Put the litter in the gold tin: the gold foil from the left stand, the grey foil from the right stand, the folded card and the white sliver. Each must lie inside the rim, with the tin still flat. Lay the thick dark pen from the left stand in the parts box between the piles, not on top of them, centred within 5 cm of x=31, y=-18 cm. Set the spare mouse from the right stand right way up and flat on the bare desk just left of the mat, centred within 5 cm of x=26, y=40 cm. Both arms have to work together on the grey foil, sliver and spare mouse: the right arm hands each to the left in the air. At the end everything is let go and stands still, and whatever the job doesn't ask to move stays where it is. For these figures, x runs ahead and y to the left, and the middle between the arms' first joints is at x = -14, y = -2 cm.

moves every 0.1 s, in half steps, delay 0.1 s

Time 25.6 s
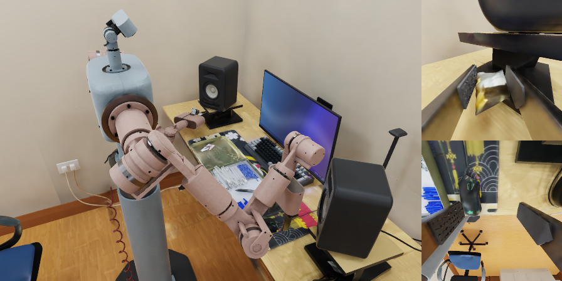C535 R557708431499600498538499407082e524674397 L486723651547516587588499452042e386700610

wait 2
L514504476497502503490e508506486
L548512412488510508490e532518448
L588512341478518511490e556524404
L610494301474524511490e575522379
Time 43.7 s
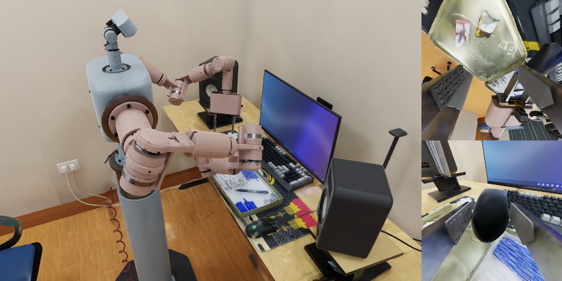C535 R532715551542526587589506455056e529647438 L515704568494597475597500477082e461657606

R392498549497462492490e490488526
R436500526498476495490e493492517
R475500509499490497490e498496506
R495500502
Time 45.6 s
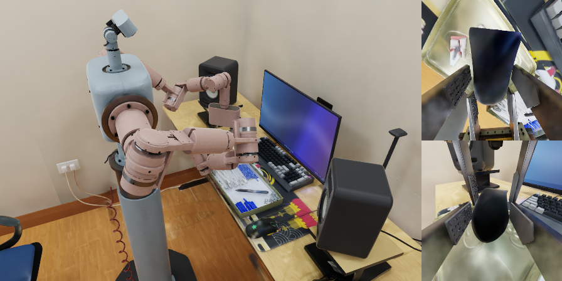C535 R513715560521526594598501478056e527644443 L515717568500600501595500468060e460662600

L498500499502500501490
L500500500500500500490
L500500500500500500490
R500500500500500500520
R500500500500500500520
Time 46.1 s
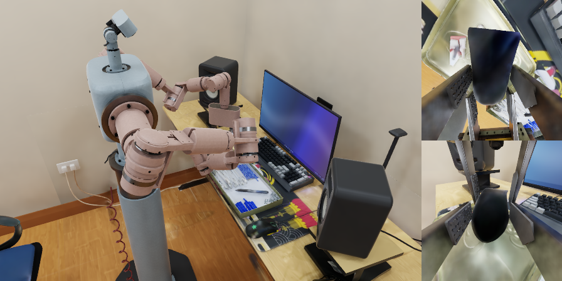C535 R513715560521526594598501478061e527644443 L515717568500600502595500468058e460662599

R500500500500500500509
Re503512488
Re503512488
hold
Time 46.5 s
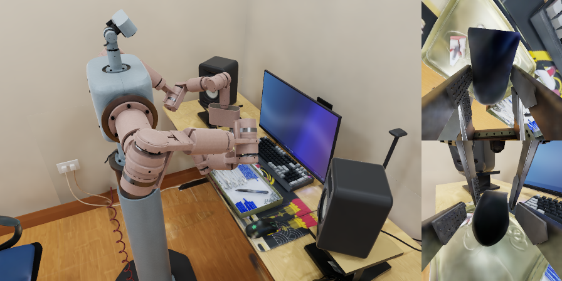C535 R513714561521526594598500478075e527645443 L515717568500600502595500468058e460662599

hold
hold
R494494478e508498486
R484484438e523488468
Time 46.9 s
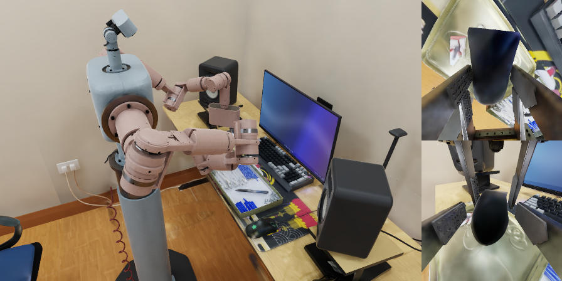C535 R512714560521526594598501478075e528645442 L515717568500600502595500468058e460662599

R486480428e526484463
R497490460e515492478
R502498490
hold
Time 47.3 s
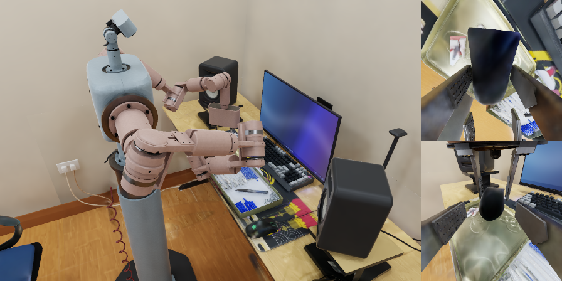C535 R510712550521526594598501478075e531643437 L515717568500600502595500468058e460662600

hold
hold
L491506518497500501490e488514508
L468516565496494500490e459548527
L435528625496484500490e423582542
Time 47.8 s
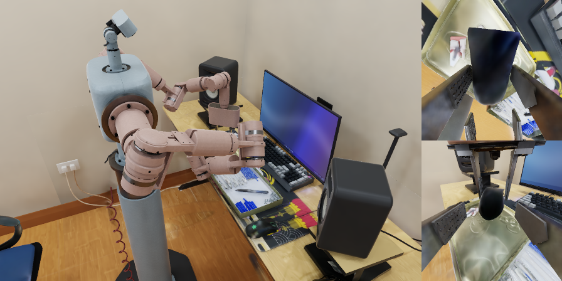C535 R510712550521526594598501478075e531643437 L514717570501600500595499469058e457664601

L403538666499476502490e398594550
L389538664503474503490e397584542
L411526615503480503490e424554528
L457512547501490503490e465524512
